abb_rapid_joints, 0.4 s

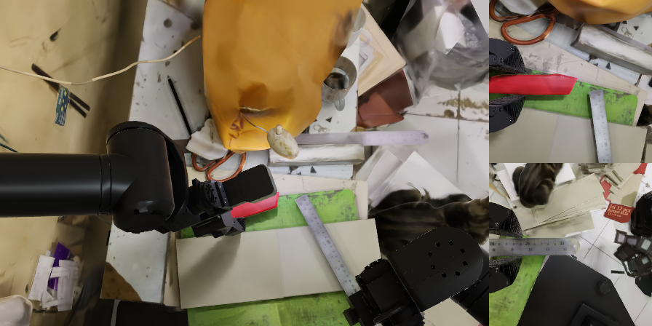R joints -33 -61 61 -111 53 -73 69, 203 -278 52, -14 -8 -99, -51 86 0, 26. L joints 98 158 69 -98 93 46 18, 368 -36 64, 12 -32 -94, -93 -36 1, 29. Camera 245 -57 1001, 23 1 -97, 6 -100 0
T_ROB_R: MoveAbsJ [-33.4,-61.0,61.3,-111.0,53.3,-72.6,69.0], vmax, fine, tool0;
T_ROB_R: g_MoveTo 25.7;
T_ROB_L: MoveAbsJ [98.2,157.9,69.4,-97.7,92.8,45.7,18.3], vmax, fine, tool0;
T_ROB_L: g_MoveTo 29.1;

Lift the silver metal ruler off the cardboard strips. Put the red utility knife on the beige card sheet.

T_ROB_R: MoveAbsJ [-36.5,-58.5,64.3,-112.4,45.0,-69.6,77.8], vmax, fine, tool0;
T_ROB_R: g_MoveTo 0.0;
T_ROB_L: MoveAbsJ [92.0,155.5,62.0,-102.0,72.7,42.4,-3.6], vmax, fine, tool0;
T_ROB_L: g_MoveTo 0.0;
